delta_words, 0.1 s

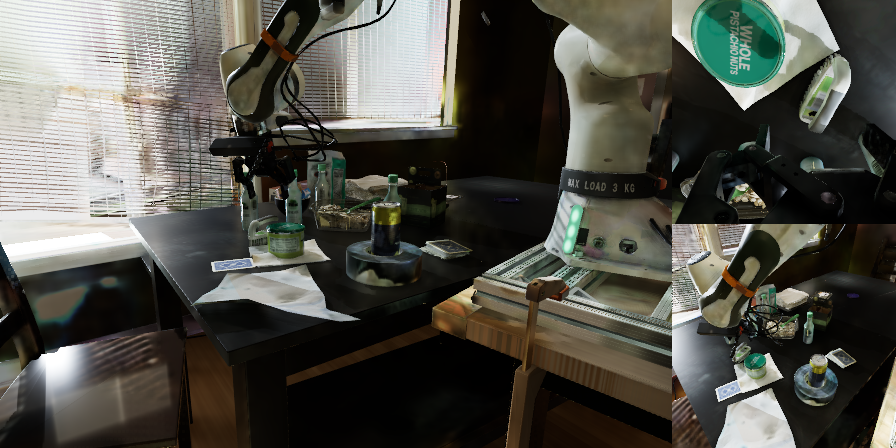R -164 190 1010, 12 96 25, -95 4 32, 87. Camera 309, 0 24 97, 100 0 0

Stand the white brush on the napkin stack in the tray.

R left 14 down 5 away 12 tipaway 5 cw 14 tipright 1 open 1
